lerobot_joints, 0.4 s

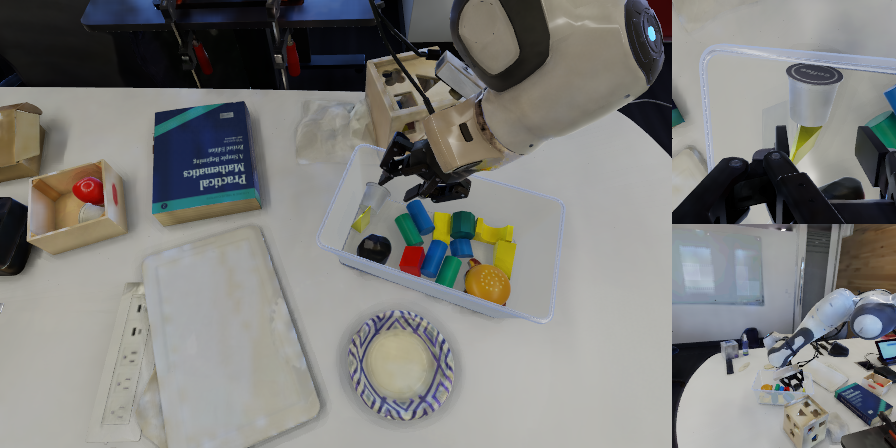R joints 45 66 -15 -71 -3 112 57, 550 302 102, -17 -45 -88, 31 82 -48, 48. Camera 868 215 598, -45 -2 -89, 0 100 -2
{"j1.pos": 45.1, "j2.pos": 66.3, "j3.pos": -15.1, "j4.pos": -70.7, "j5.pos": -2.9, "j6.pos": 112.0, "j7.pos": 56.9, "grip.pos": 54}

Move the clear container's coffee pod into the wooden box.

{"j1.pos": 43.7, "j2.pos": 69.8, "j3.pos": -14.7, "j4.pos": -72.9, "j5.pos": -2.2, "j6.pos": 118.5, "j7.pos": 57.4, "grip.pos": 55}
